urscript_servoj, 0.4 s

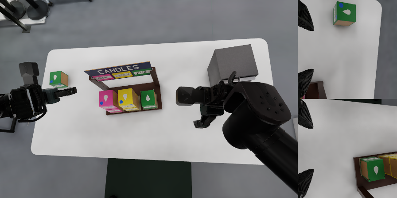R joints -87 -70 92 -111 -23 36 65, 431 -264 168, -1 31 -95, 100 0 -1, 81. L joints 70 119 57 -107 138 21 50, 518 285 159, 45 4 -89, 11 -99 1, 78. Camera 305 -201 861, 24 16 -96, 4 -99 -15
servoj([-1.5165, -1.2189, 1.6112, -1.9440, -0.4019, 0.6320, 1.1299]) # right
rq_move(36) # right
servoj([1.2245, 2.0761, 0.9864, -1.8662, 2.4043, 0.3736, 0.8679]) # left
rq_move(44) # left

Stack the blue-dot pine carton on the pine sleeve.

rq_move(37) # right
servoj([1.2758, 2.1140, 0.9227, -1.5149, 2.2545, 0.4823, 0.5563]) # left
rq_move(45) # left
